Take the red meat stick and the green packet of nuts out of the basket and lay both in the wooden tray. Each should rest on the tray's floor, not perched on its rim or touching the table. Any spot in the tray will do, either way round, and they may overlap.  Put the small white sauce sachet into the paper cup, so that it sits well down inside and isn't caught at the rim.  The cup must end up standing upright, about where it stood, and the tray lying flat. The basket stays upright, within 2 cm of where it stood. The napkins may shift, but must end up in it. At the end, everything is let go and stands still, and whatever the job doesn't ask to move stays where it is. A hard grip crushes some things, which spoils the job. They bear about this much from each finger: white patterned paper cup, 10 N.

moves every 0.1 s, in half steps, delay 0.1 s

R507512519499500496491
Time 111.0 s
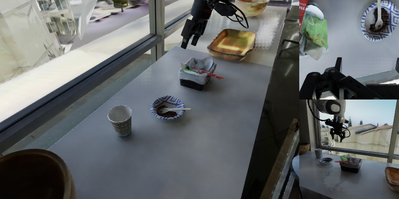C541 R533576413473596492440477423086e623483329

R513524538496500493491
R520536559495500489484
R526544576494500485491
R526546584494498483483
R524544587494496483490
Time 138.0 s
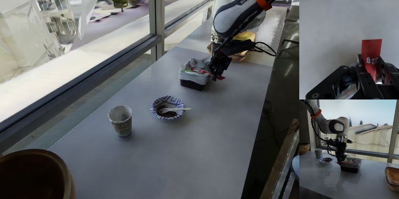C541 R571615415506599487410500457023e620484337

R501430496477500489490
R507436484486500493490
R514442470495500497490
R514450470514500505490
R514456472527500512490
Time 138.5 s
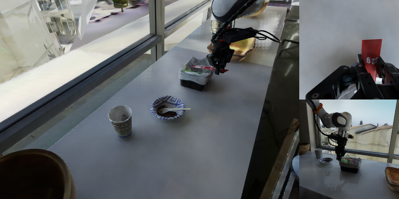C541 R572605412508598481410499457023e624484333

R515460478541502517490
R518464481550502519490
R522466491550504519490
R525470500547506518490
R537478528533516511490
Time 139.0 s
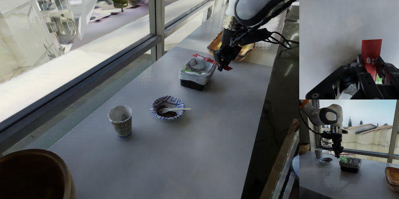C541 R573599411494600506410498456023e636481320

R548488555521524503490
R553496578512528499490
R553504594507530496490
R551510603505530495490
R549512612503530493490
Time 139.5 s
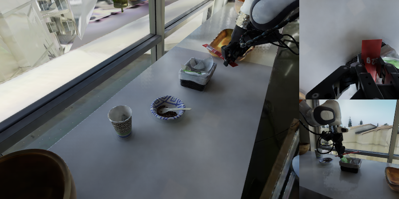C541 R582598419491598516405496470023e640482317

R547514614502530491490
R546516617502530491490
R546516617500530492490
R546518617501530494490
R546518617501530494490
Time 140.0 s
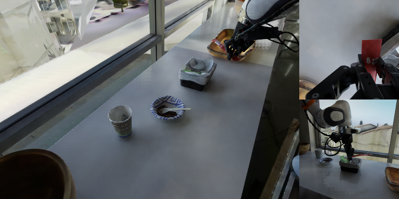C541 R593599437496598517401498488023e633482327

R543518615501532496490
R541518614499532496490
R541518614499532496490
R541518614499530496490
R543520613499530496490
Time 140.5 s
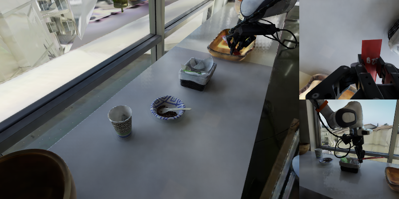C541 R601601452499598518400498504023e628484337

R543520611497530497490
R544520609497532497490
R544522609495532497490
R544522607495532497490
R544524607495532497490
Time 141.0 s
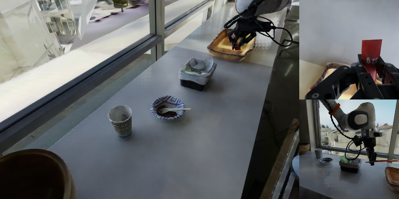C541 R611603470502598519403498523023e622489351

R543528605495532497490
R543532605493530497490
R543536605493530497490
R541542605493526497490
R541548603495522497490
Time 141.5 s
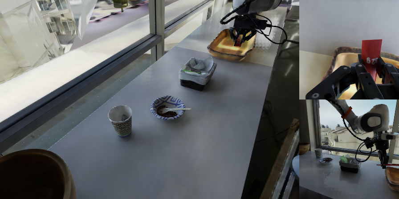C541 R619605484505598518407498538023e619496362

R540554601495518497490
R539558598495518497490
R537562596494518499490
R535564597494518499490
R532572591494518499490
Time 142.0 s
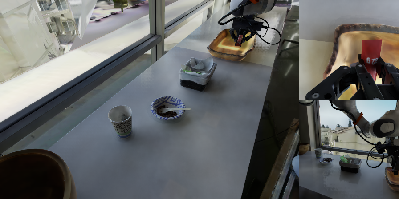C541 R628614500508598517412499547023e618509376

R528576584496516501490
R517566566496514501490
R508566550494510501490
R500560537495508503490
R497556530495506503490
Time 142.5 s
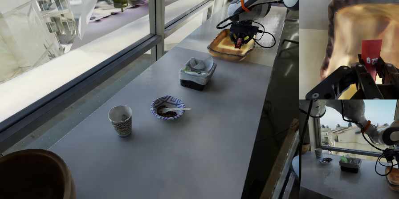C541 R632622508510598517414500551023e618519384

R497550523495504503490
R496546517497504503490
R495542514497504505490
R494540512497504505490
R494538512497504505490
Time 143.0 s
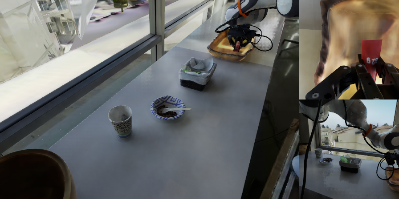C541 R633627510511598516414501552023e618523387

R495538514499504504490
R495540514499504504490
R493534514
R493530514
R493524516499504504514
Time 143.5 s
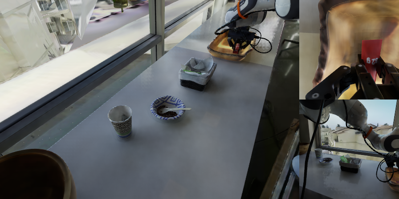C541 R633630510511598515414501552023e618525388

R493522516499504504512
R495520514499504504512
R494522512499504504506
R496522509
R497516505
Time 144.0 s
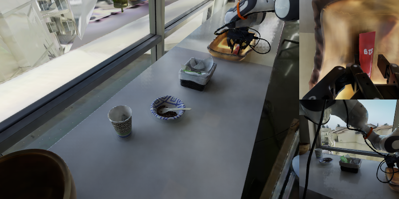C541 R632632511510598515415500553036e618526389

R499508502
hold
R497496497
R499494494
R499496494
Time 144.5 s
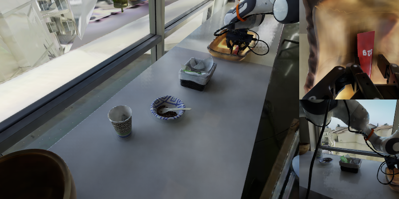C541 R632633512509598515415500553036e619529390

R501496494
R501498494
R501498496
R501496496
R501496496
R501496496
R501496496
R501498496
R501498496
R501500496
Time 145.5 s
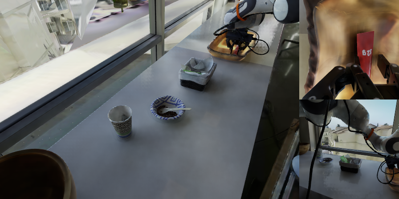C541 R632633512509598515415500553036e619528390

R501500496
hold
hold
hold
hold
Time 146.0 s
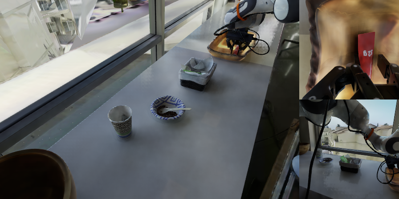C541 R632633511509599514415500553036e619527389

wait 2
R498470500
R498438500
R489414490
R483404479
R467414463
